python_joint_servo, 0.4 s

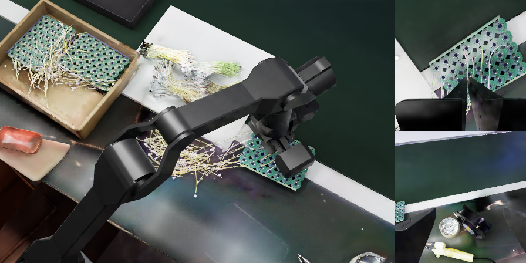R joints 0 69 73 -43 1 0, 354 -232 284, 78 -1 -63, -1 -100 1, 86. L joints -14 132 117 -69 1 3, 457 114 59, 8 -4 -100, -29 -96 1, 1. Camera 76 -55 975, 30 28 -91, 69 -73 0
right.servo_j([0.002, 1.208, 1.277, -0.747, 0.012, 0.000])
right.gripper.move(0.086)
left.servo_j([-0.242, 2.312, 2.040, -1.206, 0.015, 0.048])
left.gripper.move(0.001)

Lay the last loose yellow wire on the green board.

left.servo_j([-0.240, 2.324, 2.002, -1.152, 0.018, 0.048])
left.gripper.move(0.000)
